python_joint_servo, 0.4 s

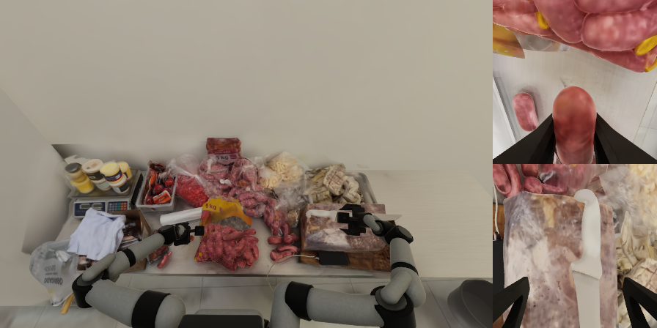R joints -8 118 -15 -93 43 -41 -51, 432 -464 322, 46 41 -78, 88 -8 48, 80. L joints -63 69 -75 -112 9 35 -45, 415 259 149, 16 -8 -98, -98 -13 -15, 30. Camera -69 -68 1206, 69 3 -73, 2 -100 -2
right.servo_j([-0.139, 2.066, -0.254, -1.621, 0.743, -0.715, -0.882])
right.gripper.move(0.080)
left.servo_j([-1.094, 1.196, -1.312, -1.950, 0.158, 0.605, -0.789])
left.gripper.move(0.030)

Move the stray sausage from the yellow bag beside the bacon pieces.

left.servo_j([-0.938, 1.320, -1.344, -1.868, 0.132, 0.371, -0.650])
left.gripper.move(0.027)
